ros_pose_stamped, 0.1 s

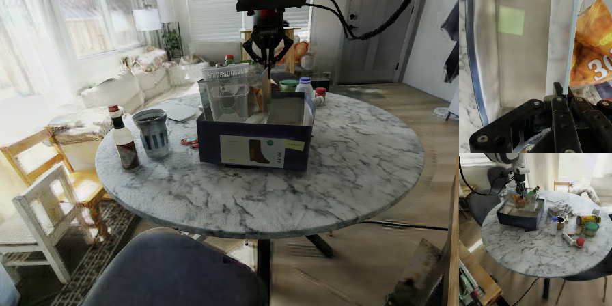R 604 8 205, -4 3 -100, 88 47 -3, 4. Camera 245 569 339, 59 -64 -49, -76 -65 -6
pose: {position: {x: 0.6038, y: 0.0079, z: 0.2050}, orientation: {x: -0.515, y: -0.857, z: 0.000, w: 0.026}}
gripper: {position: 0.0036}

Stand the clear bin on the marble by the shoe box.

pose: {position: {x: 0.6012, y: 0.0058, z: 0.2779}, orientation: {x: -0.515, y: -0.857, z: -0.006, w: 0.011}}
gripper: {position: 0.0001}
